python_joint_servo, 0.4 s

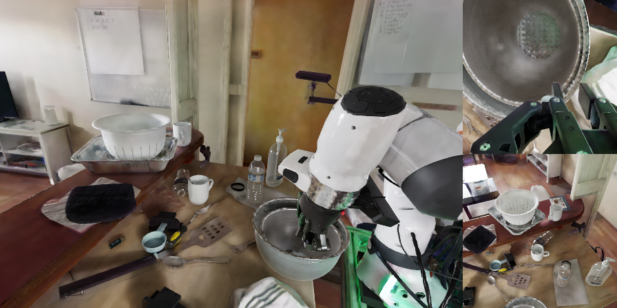R joints 13 -45 41 -164 10 119 12, 227 177 184, 14 -31 -94, -41 84 -35, 24. Camera 227 627 548, 34 -86 -38, -92 -39 4
arm.servo_j([0.226, -0.794, 0.722, -2.860, 0.171, 2.084, 0.204])
arm.gripper.move(0.024)

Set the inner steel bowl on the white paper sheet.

arm.servo_j([0.230, -0.841, 0.444, -2.958, 0.132, 2.145, -0.187])
arm.gripper.move(0.025)
